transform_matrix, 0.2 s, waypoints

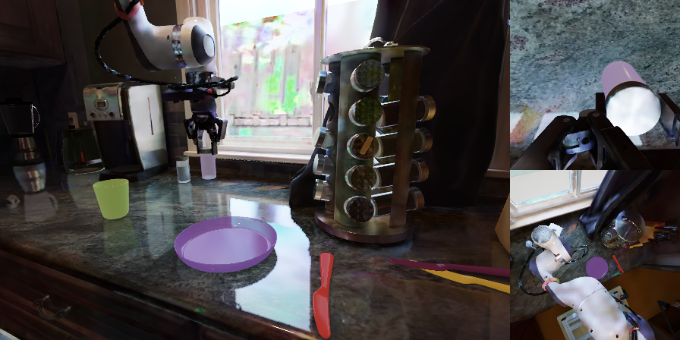R 620 68 130, 2 1 -100, 2 100 1, 44. Camera -36 -393 252, 88 41 -23, 42 -91 -3
matrix: -1.000 0.022 0.019 0.620 0.022 1.000 0.006 0.068 -0.019 0.007 -1.000 0.130; gripper: 0.044

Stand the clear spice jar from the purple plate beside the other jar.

matrix: -1.000 0.031 -0.004 0.652 0.031 1.000 -0.002 0.095 0.004 -0.002 -1.000 0.127; gripper: 0.004
